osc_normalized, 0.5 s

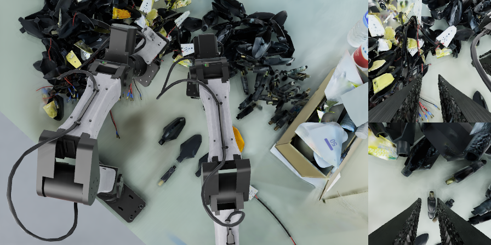R 374 183 28, 11 9 -99, 59 -81 0, 33. L 327 332 92, 58 1 -81, 0 -100 -1, 33. Camera 77 6 1052, 18 15 -97, 65 -76 0

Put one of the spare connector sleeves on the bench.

[-0.002, -0.003, -0.007, -0.003, 0.003, 0.000, 0.31, 0.000, 0.000, 0.000, 0.000, 0.000, 0.000, 0.33]
